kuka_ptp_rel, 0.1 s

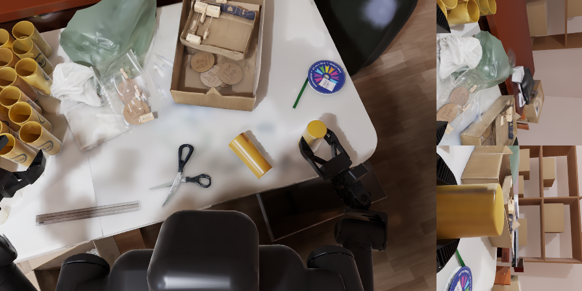R joints 23 -20 -14 -99 -24 -14 41, 423 -303 69, 87 50 0, 50 -87 0, 57. L joints 18 20 60 -138 23 52 -61, 367 438 252, 89 -37 -26, -39 -92 -2, 94. Camera 59 -22 1138, 30 -1 -95, -3 -100 0

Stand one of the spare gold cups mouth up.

R: PTP_REL {A1 0.72, A2 -1.28, A3 0.19, A4 -1.32, A5 -1.11, A6 0.47, A7 -1.19}
R: GRIP(19.9)
